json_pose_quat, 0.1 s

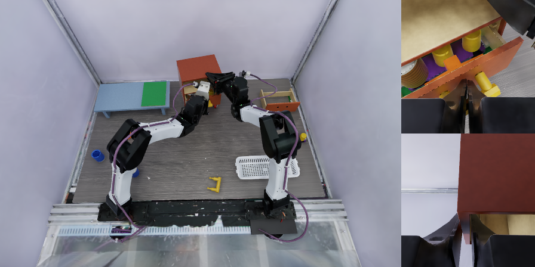R 543 -62 243, 88 47 0, 0 0 -100, 8. L 475 -40 146, 92 -30 -26, -31 -95 0, 3. Camera -164 -24 929, 51 0 -86, -1 -100 -1
{"right": {"position": [0.543, -0.062, 0.243], "rotation": [0.605, -0.606, 0.365, -0.365], "gripper": 0.008}, "left": {"position": [0.475, -0.040, 0.146], "rotation": [0.096, 0.782, -0.125, 0.602], "gripper": 0.003}}

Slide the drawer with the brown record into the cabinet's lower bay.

{"right": {"position": [0.543, -0.064, 0.241], "rotation": [0.602, -0.607, 0.367, -0.365], "gripper": 0.000}, "left": {"position": [0.487, -0.037, 0.145], "rotation": [0.097, 0.782, -0.136, 0.600]}}
